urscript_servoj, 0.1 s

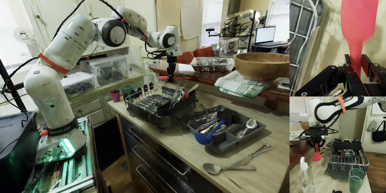R joints 8 49 14 -66 -7 115 70, 727 239 168, -2 7 -100, 77 63 4, 22. Camera 179 -651 515, 30 85 -43, 92 -38 -10
servoj([0.1449, 0.8490, 0.2357, -1.1562, -0.1164, 2.0049, 1.2260])
rq_move(189)

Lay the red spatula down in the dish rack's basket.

servoj([0.0449, 0.5048, 0.2878, -1.6561, -0.1261, 2.1548, 0.9843])
rq_move(255)
